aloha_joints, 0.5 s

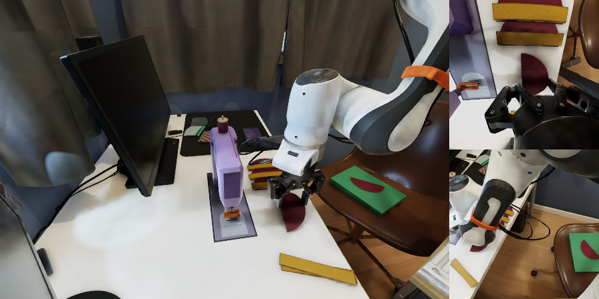R joints 12 28 30 -134 -36 154 -85, 340 356 29, -2 -3 -100, -38 -93 3, 69. Camera 98 691 460, 74 -39 -55, -48 -88 -2
[0.207, 0.487, 0.526, -2.337, -0.634, 2.681, -1.475, 0.78]

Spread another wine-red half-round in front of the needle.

[0.253, 0.539, 0.471, -2.316, -0.701, 2.743, -1.431, 0.66]
